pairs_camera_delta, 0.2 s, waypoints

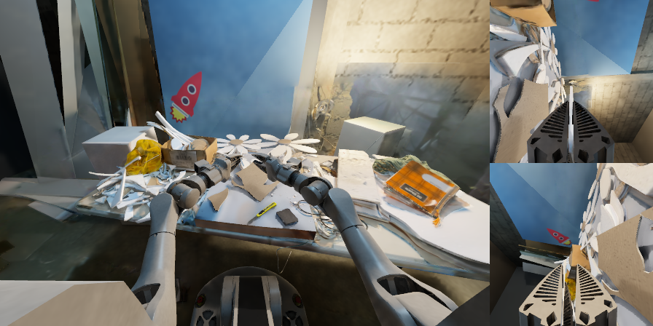R 50 -21 812, -56 -33 76, 18 84 51, 31. L -25 -25 800, 52 -37 77, 11 -87 -49, 8. Base. Camera 601, 0 -86 -51

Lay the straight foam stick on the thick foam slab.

R: position x=-10 y=-14 z=+11 rotation rx=-0.7 ry=-2.0 rz=+7.2 grip=+1 | L: position x=+8 y=-4 z=+5 rotation rx=+0.7 ry=+2.0 rz=-3.1 grip=-2 | base forward=+0 left=+0 turn_left=+0.0
